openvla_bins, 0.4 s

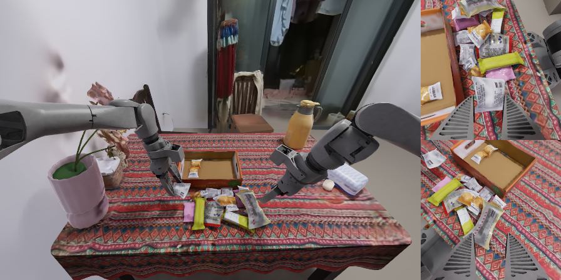R 217 202 631, -25 60 76, 74 -38 55, 68. L -145 199 715, 25 83 49, -23 54 -81, 61. Base. Camera 677, 0 -82 -57

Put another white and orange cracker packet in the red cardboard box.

128 128 128 128 128 128 142 132 115 128 131 120 123 123 128 128 128
